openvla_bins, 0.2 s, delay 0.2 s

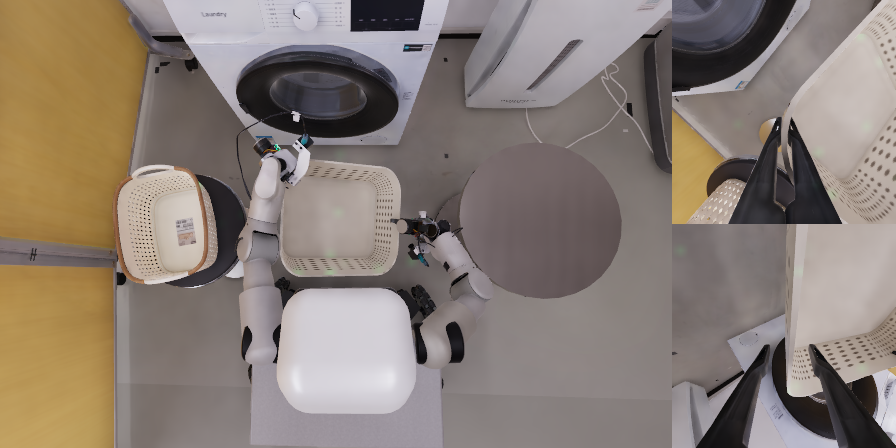R 182 -6 1072, -61 -19 77, -78 2 -62, 41. L -111 -155 959, 19 -18 97, 71 71 -1, 7. Camera 1503, -4 -13 -99

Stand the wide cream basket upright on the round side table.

125 128 132 129 131 129 255 128 128 128 128 128 128 0
